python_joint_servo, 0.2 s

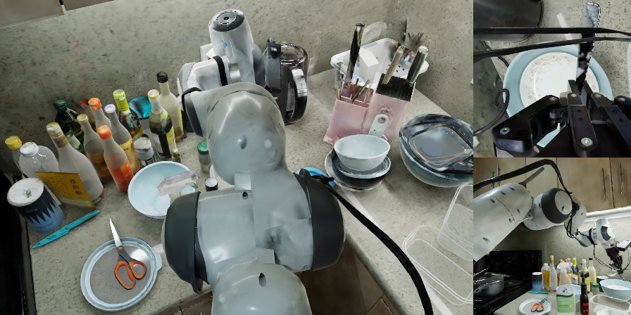R joints -16 44 -2 -66 -8 130 -79, 791 -278 199, 26 -24 -94, -88 34 -33, 8. Camera 78 11 877, 61 -21 -76, -34 -94 -1
arm.servo_j([-0.276, 0.774, -0.042, -1.156, -0.148, 2.266, -1.379])
arm.gripper.move(0.008)

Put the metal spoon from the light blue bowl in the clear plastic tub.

arm.servo_j([-0.368, 0.557, 0.038, -1.518, -0.092, 2.400, -1.597])
arm.gripper.move(0.000)
